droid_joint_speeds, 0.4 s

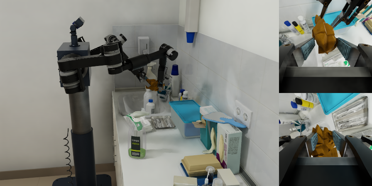R joints 9 76 -45 117 77 52, 561 -60 262, 8 49 -87, -35 -80 -49, 38. L joints -22 89 -83 108 -77 109, 481 -40 283, 66 -17 -73, -26 -97 0, 59. Camera 172 -1770 857, 13 93 -34, 99 -14 0

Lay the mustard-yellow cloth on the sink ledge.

[0.00, 0.00, 0.00, 0.00, 0.00, 0.00, 1.00, 0.00, 0.00, 0.00, -0.01, 0.00, 0.01, 0.60]
